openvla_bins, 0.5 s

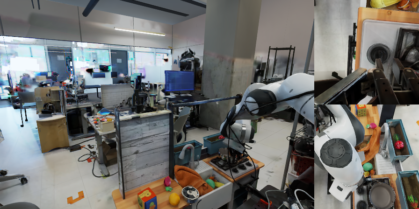R 543 398 1091, -2 96 29, -57 -25 78, 22. Camera 886, 0 -97 -22

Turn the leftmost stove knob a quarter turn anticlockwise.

128 150 129 126 128 127 64
